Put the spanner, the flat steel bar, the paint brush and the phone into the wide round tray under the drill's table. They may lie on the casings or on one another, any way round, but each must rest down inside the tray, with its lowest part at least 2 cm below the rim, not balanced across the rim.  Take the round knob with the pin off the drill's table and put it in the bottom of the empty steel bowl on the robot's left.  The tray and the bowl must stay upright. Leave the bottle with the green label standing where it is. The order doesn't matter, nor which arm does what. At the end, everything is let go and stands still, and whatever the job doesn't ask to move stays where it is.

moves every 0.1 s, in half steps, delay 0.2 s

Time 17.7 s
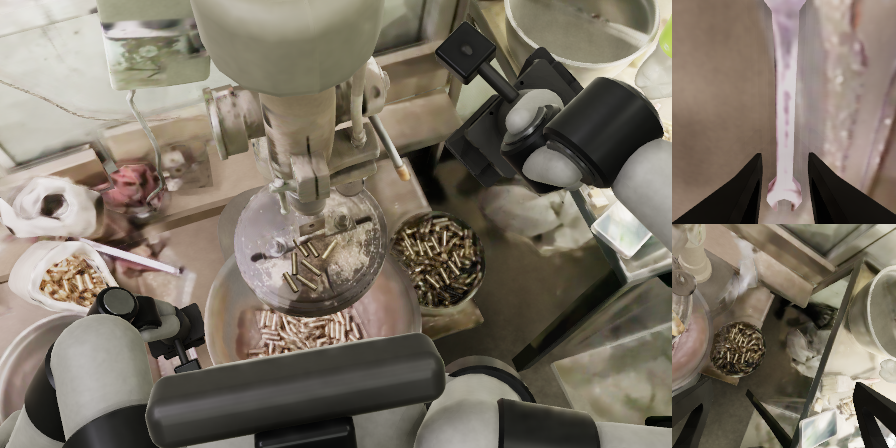C565 R545647353490580559570463561089e591605257 L433798325507600495410504457029e413697263

L501506504
L500508502
L501506504
L499506504
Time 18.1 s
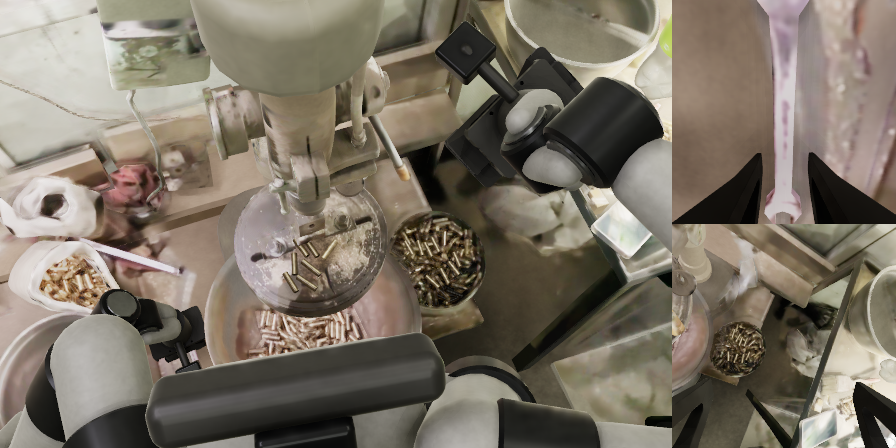C565 R545647353490580559570463561089e591605257 L433800325507600494410504457029e413698263

L500500500
L500500500500500500500
L497496504
L497496506
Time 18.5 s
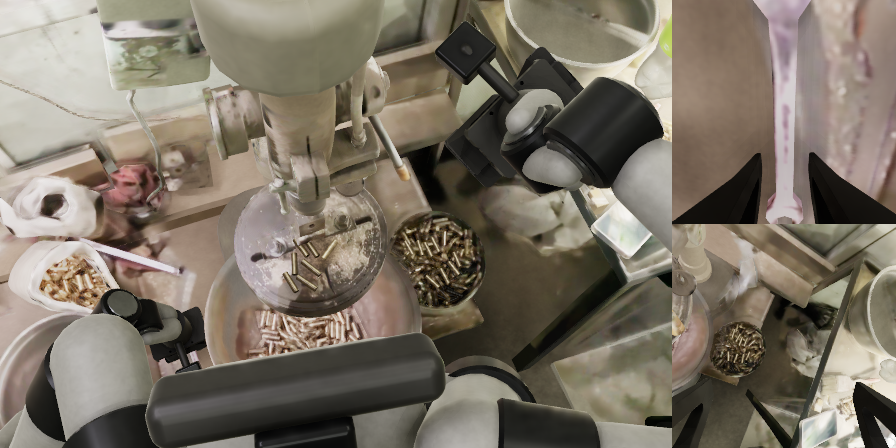C565 R545647353490580559570463561089e591605257 L433800325508600494409504458029e414698264

L499496504500500500470
L499496504500500500470
L498498502500500500484
L498498500500500500488
L500498502500500500488
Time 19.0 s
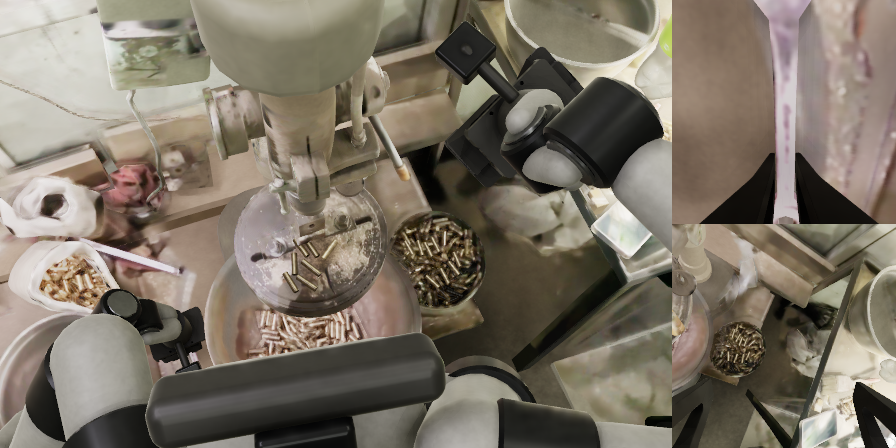C565 R545647353490580559570463561089e591605257 L433800325508600494409504458012e413697263

L500498502500500500488
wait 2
L498478502
L497456504
L489430516
L477416524499502504490
L475398524497502504490
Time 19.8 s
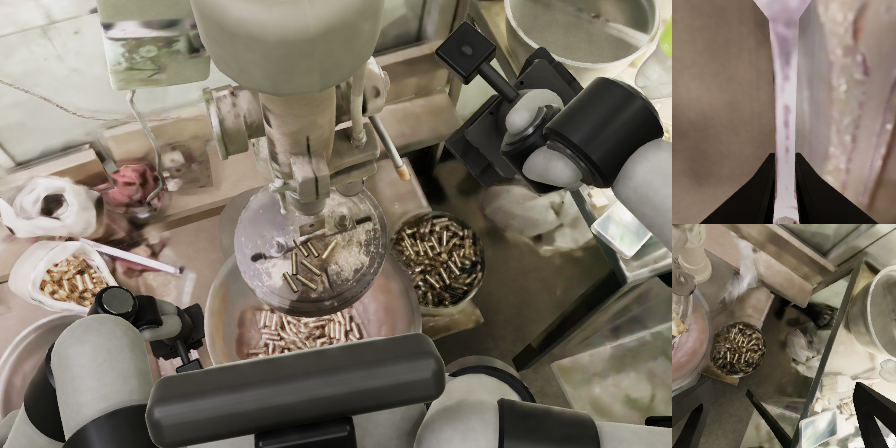C565 R545647353490580559570463561089e591605257 L434792325509599493410505457012e410694262

L476384528
L486380510504500499490
L500384488507498495490
L536406472508496489490
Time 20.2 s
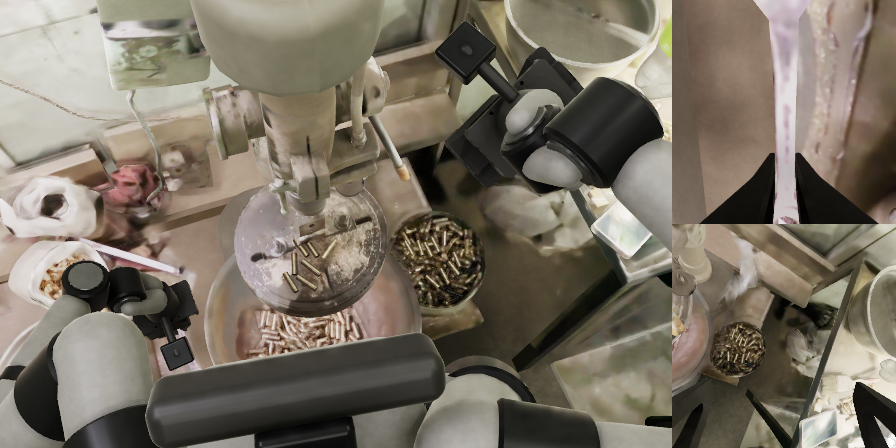C565 R545647353490580559570463561089e591605257 L433770330510599493410506458012e401683261

L569432460507492483490
L567466470505494485490
L537490485503498493490
L523502498505496497490
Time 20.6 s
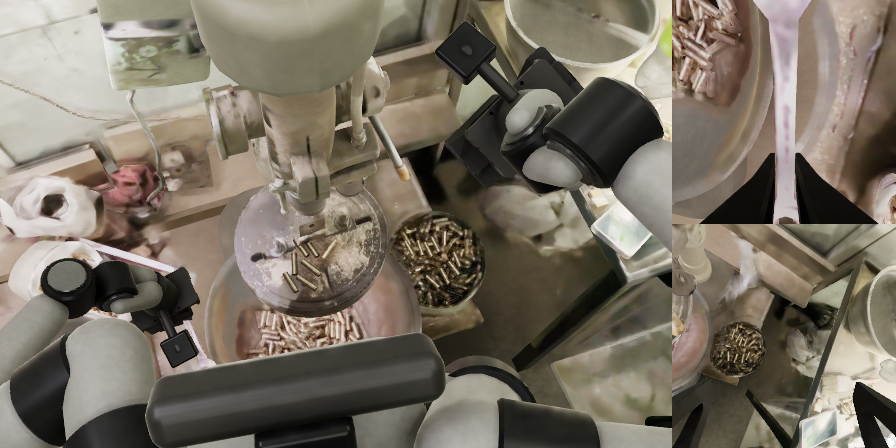C565 R545647353490580559570463561089e591605257 L444754325520598500412518455012e393672256

L533496500505498493490
L534494502505498493490
L532496504505498493490
L536494503506498491490
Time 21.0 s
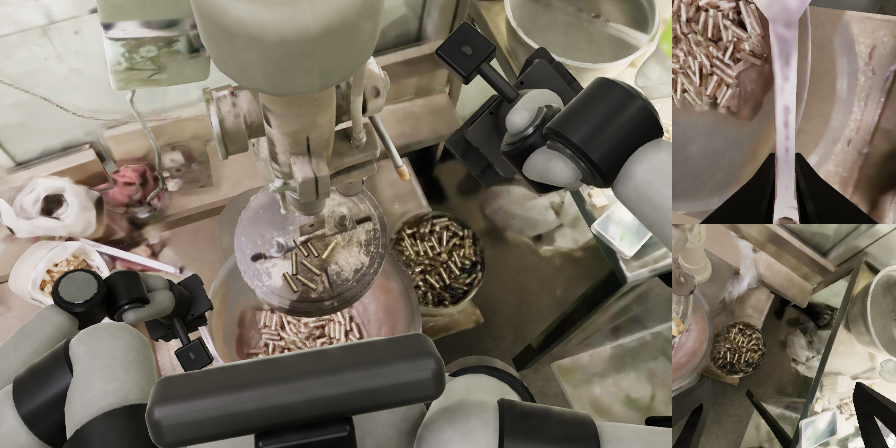C565 R545647353490580559570463561089e591605257 L447754324522597502414520453012e393672254

L536496501506498491490e502502498
L534504502505498493490e506510499
L529508505505498495490
L526510513507496495490
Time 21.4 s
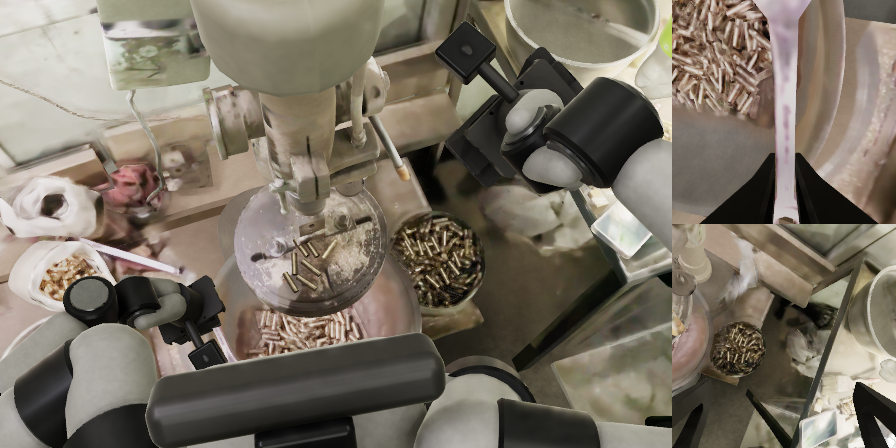C565 R545647353490580559570463561089e591605257 L454755322527596503416526452012e395674253

L529514507503498494490
L531516506503498493490
L527518507503496494490
L526518503503498494490e512518500
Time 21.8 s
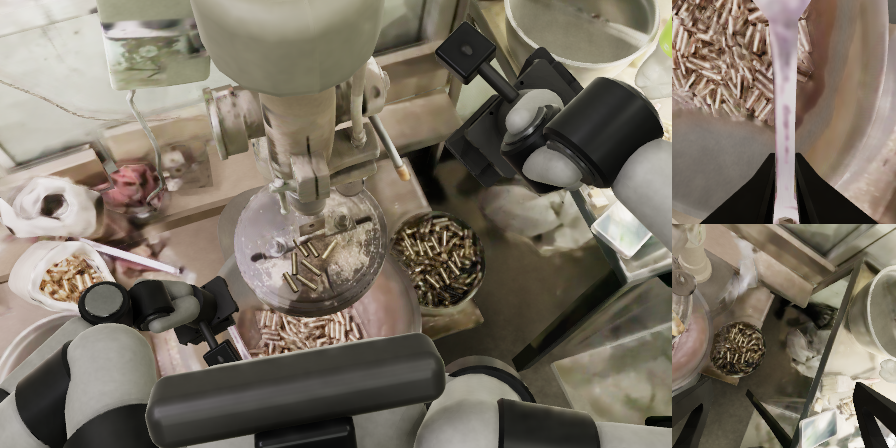C565 R545647353490580559570463561089e591605257 L459756326530595508418530452012e397679253

L526516503503498494490e509512504
L517518509
L508518524
L511522518
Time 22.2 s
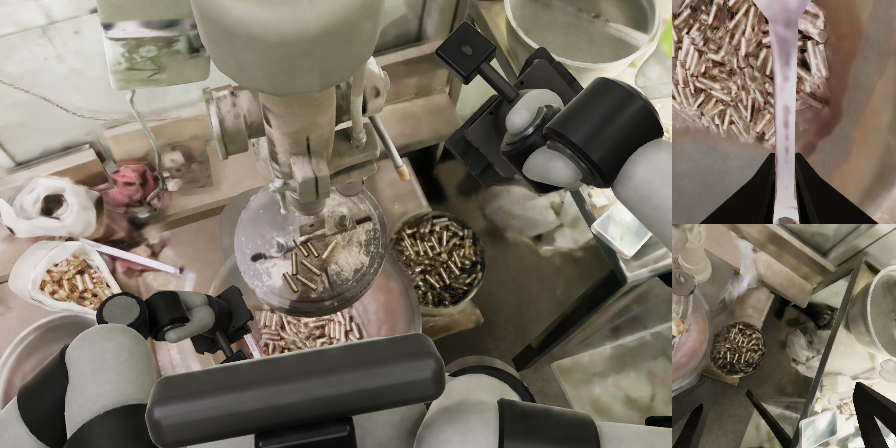C565 R545647353490580559570463561089e591605257 L464761324533594507419532451012e400683252

L516524511
L514522515502498498490
L513522517
L514524515
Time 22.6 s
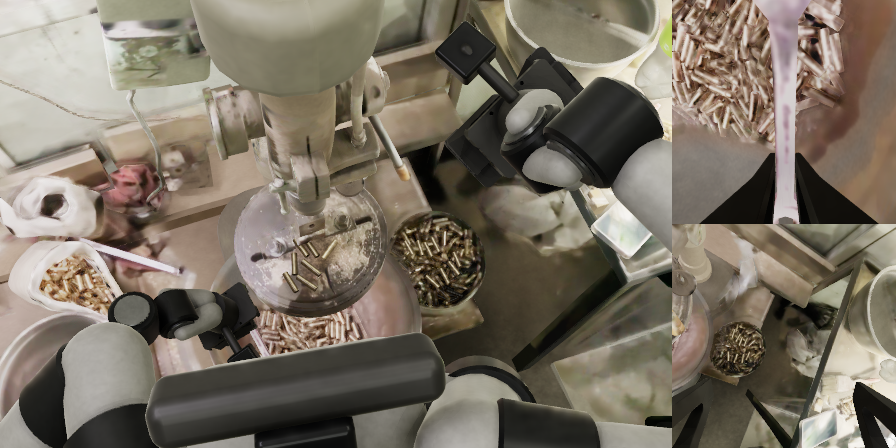C565 R545647353490580559570463561089e591605257 L466765327533594509420533450012e404688253

L516522511
L510512512
L510510512502500500490
L512514510
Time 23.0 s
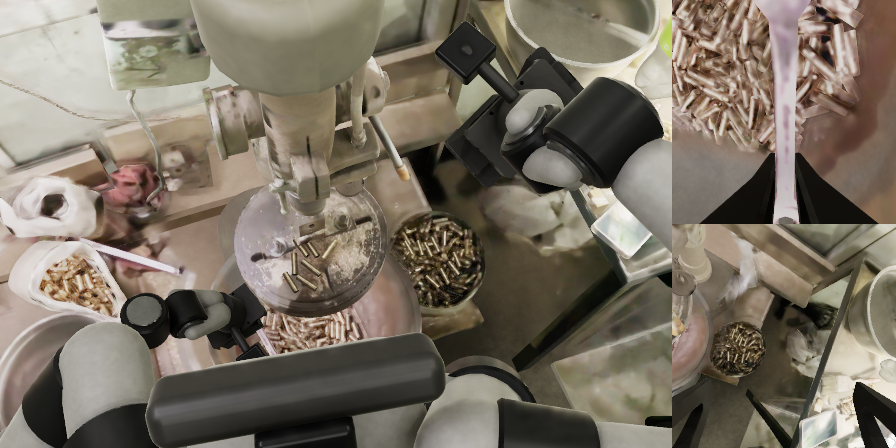C565 R545647353490580559570463561089e591605257 L468770328533594509420533449012e408692254

L515516509
L511514508500500502490
L508512510
L508510510
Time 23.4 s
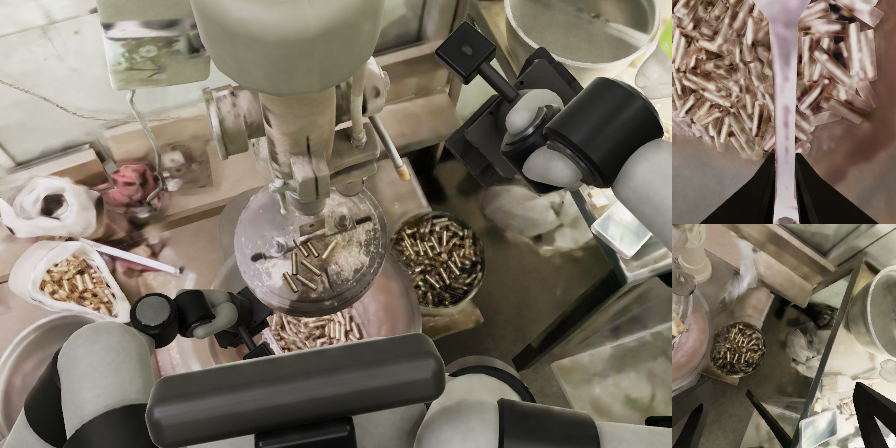C565 R545647353490580559570463561089e591605257 L471773329532594509420532449012e411695255

L507510507
L507508507
L507508507
L505508507
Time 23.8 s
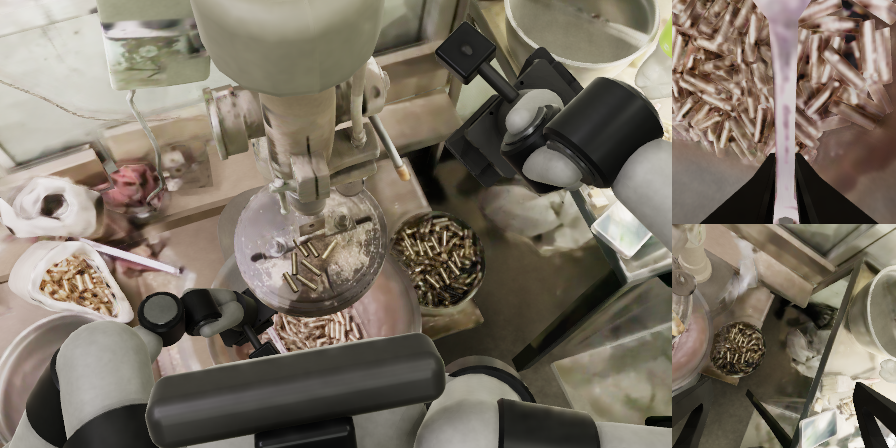C565 R545647353490580559570463561089e591605257 L472775330532594509420532449012e413697256

L507508505500500502490
L507508505
L507506507
L502508509
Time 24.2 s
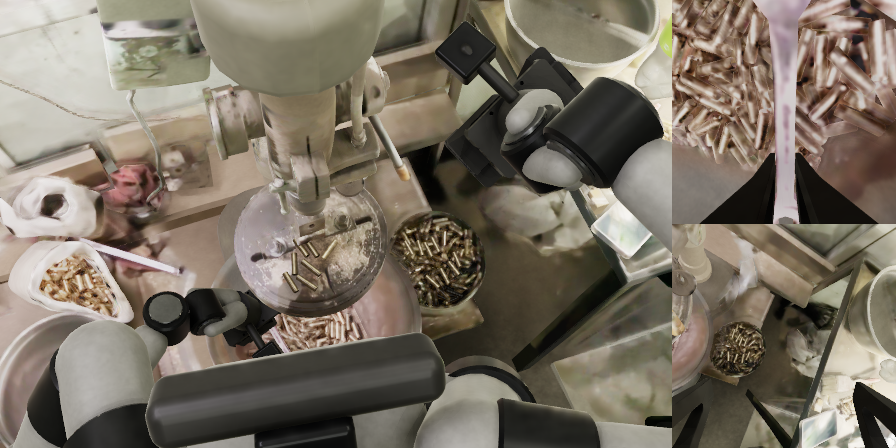C565 R545647353490580559570463561089e591605257 L474777331531595509420531449012e414698256

L505508507
L507506505
L507506505
L505508507
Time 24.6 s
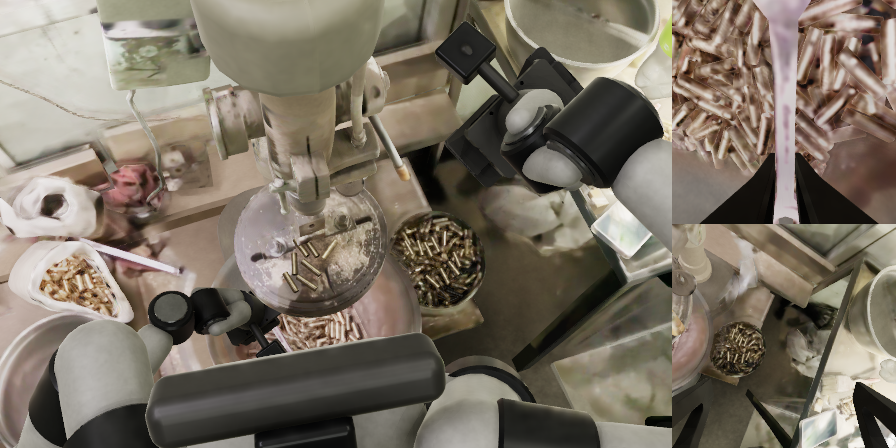C565 R545647353490580559570463561089e591605257 L474779331531595508420530448012e416699257

L505506507
L505500505
L503498505
L501498504
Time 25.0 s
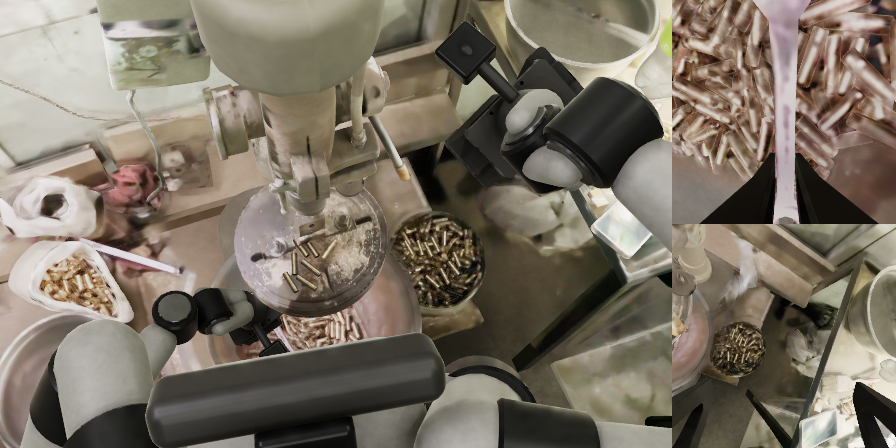C565 R545647353490580559570463561089e591605257 L475780332530595508420530448012e416700258

L501498504
L501498504
hold
hold
hold
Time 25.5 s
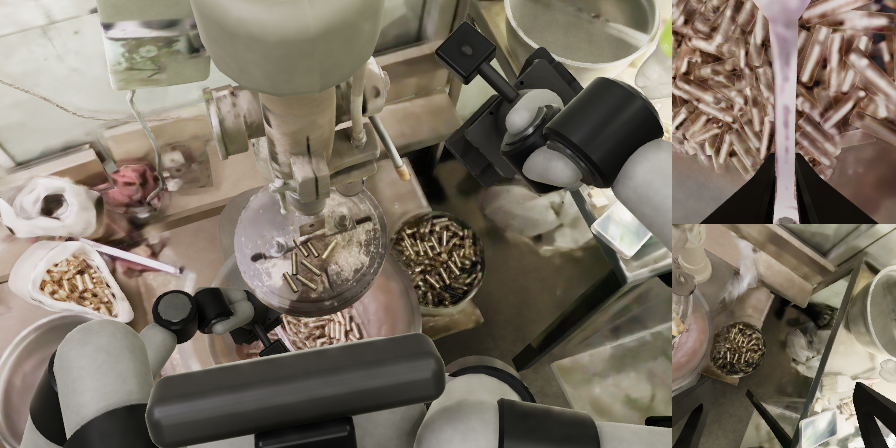C565 R545647353490580559570463561089e591605257 L475780332531595509420531449012e417700258

hold
L500504500
L500506500
L500508498
L502510498
L500500500
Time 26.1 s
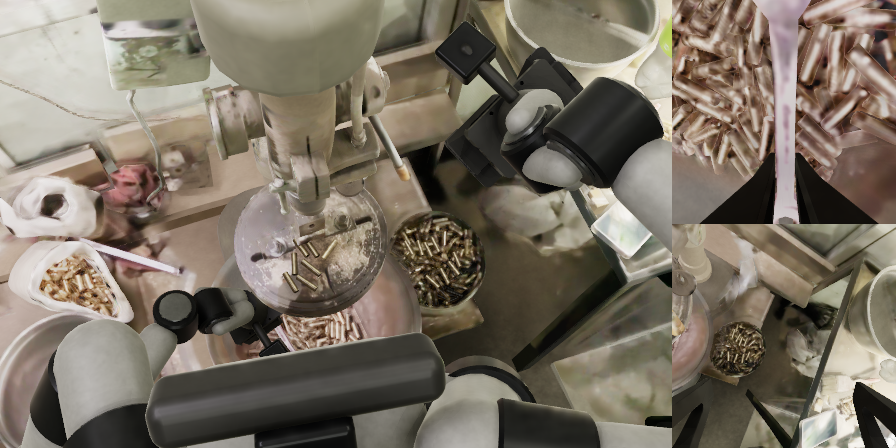C565 R545647353490580559570463561089e591605257 L475780333531595509420531449012e417700258

L500500500500500500490
hold
hold
L498500498500500500518
L498498498500500500518
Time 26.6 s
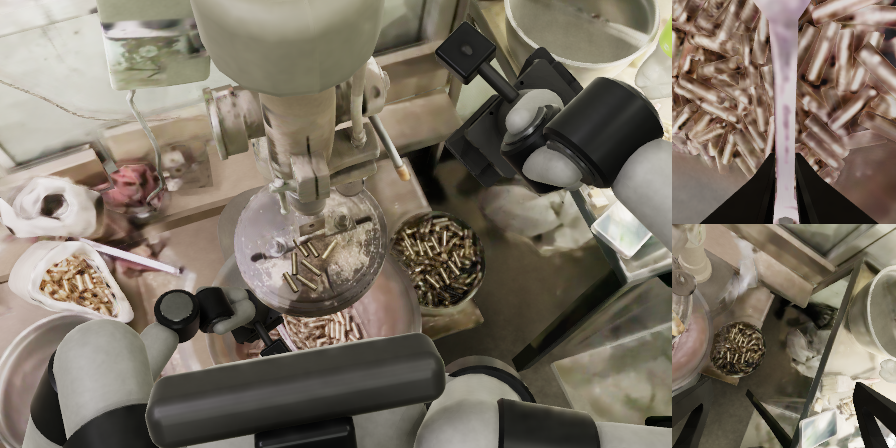C565 R545647353490580559570463561089e591605257 L475780333531594510420532449012e417700258

L498498500500500500515
hold
L496500497
L496500497
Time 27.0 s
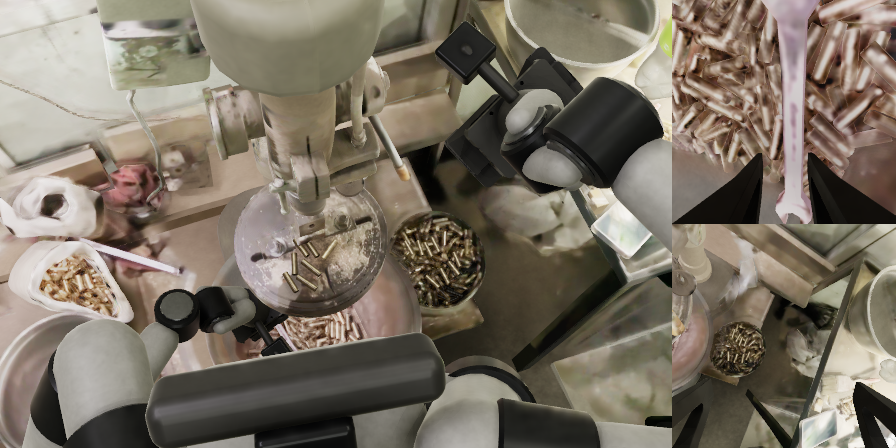C565 R545647353490580559570463561089e591605257 L476780334532594510420533449028e417700258

L496502497
L496502497
hold
L491482496
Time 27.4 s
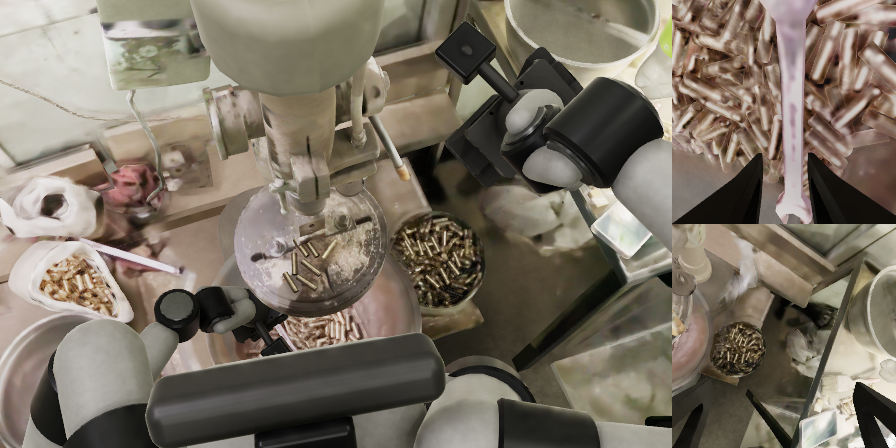C565 R545647353490580559570463561089e591605257 L476780333532594510420532449028e417700258

L483462495
L462444495503496496500
L446438494503494493500
L434428494503490494500
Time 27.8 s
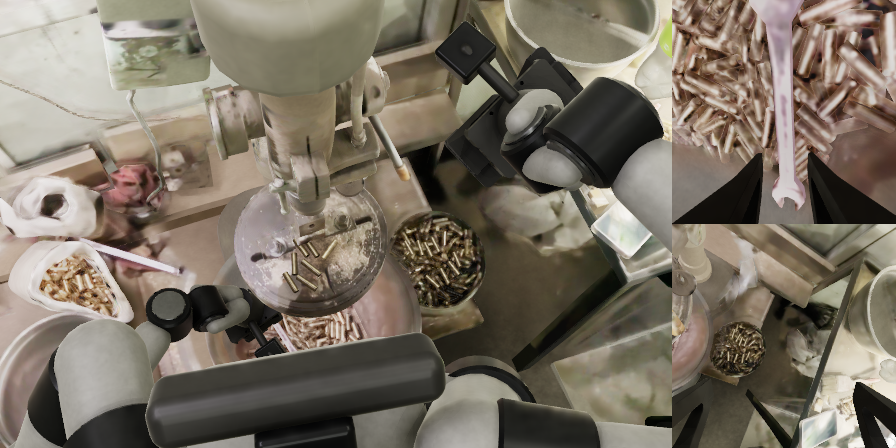C565 R545647353490580559570463561089e591605257 L473775332531594510420532450028e413697257

L440418497505486497500
L458440506504488501500
L475474505500490502500
L486488508500490502500
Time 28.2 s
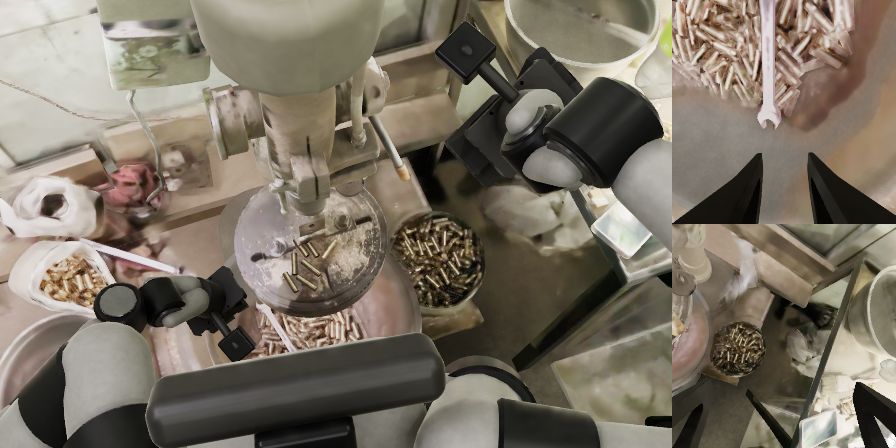C565 R545647353490580559570463561089e591605257 L458759333531594516424534444028e401685253

L481482513502490502500
L481480515502492502500e484476507
L479484512502492502500e484474509
L483484513502492502500
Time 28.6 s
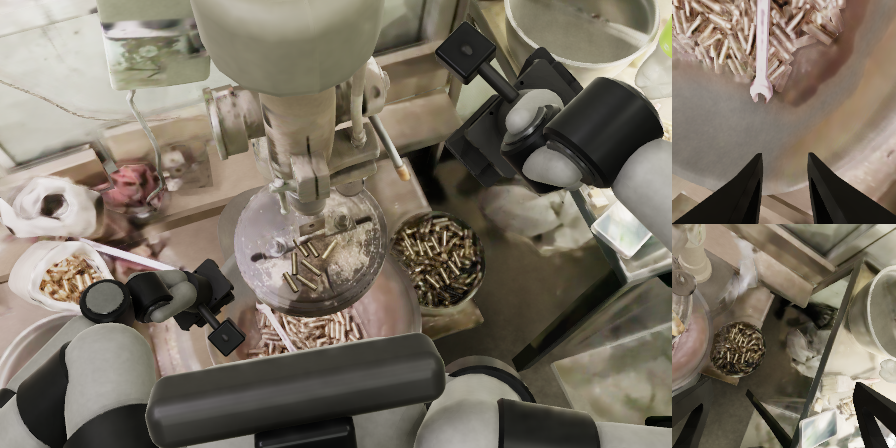C565 R545647353490580559570463561089e591605257 L454757334528595516428532438028e398680253

L489482516504494501500
L488486518502492502500
L482492519501490504500
L479490525503490505500e494488511
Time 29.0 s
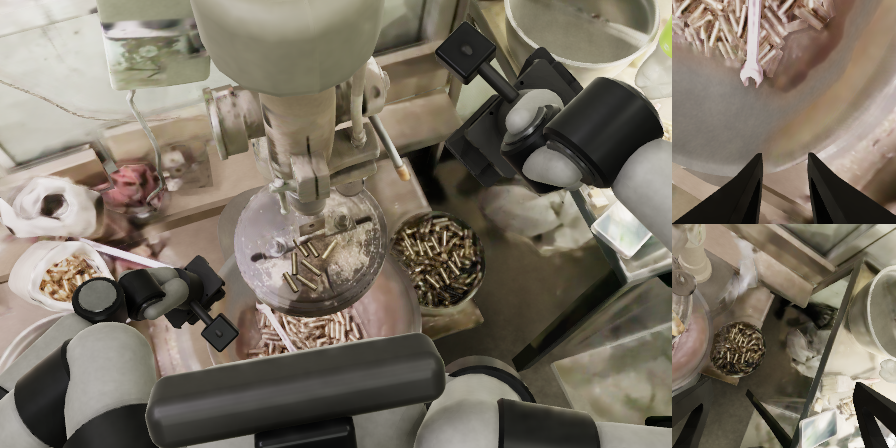C565 R545647353490580559570463561089e591605257 L450756335524596516430529435028e396676254

L477492524503490505500e494486513
L478494520501490504500
L474498520501488504500
L479498516499490504500
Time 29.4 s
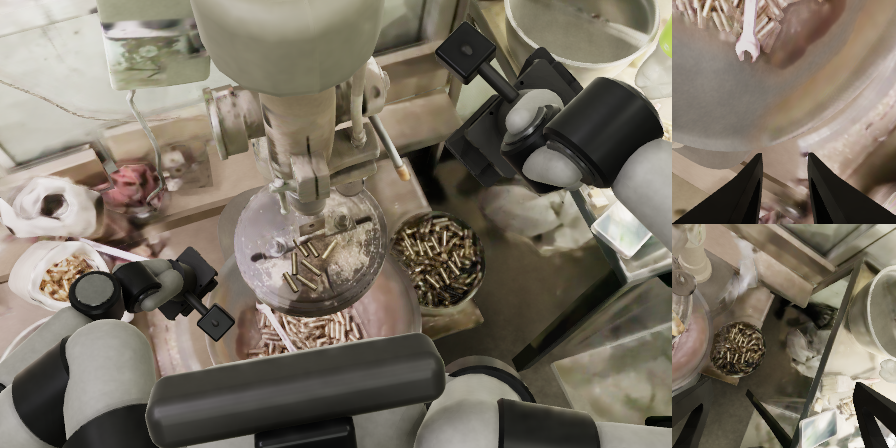C565 R545647353490580559570463561089e591605257 L446754339519596519433527431028e395675255

L478500518499490504500
L475500524501490506500
L477502526503490505500
L479502527503488505500e500500512
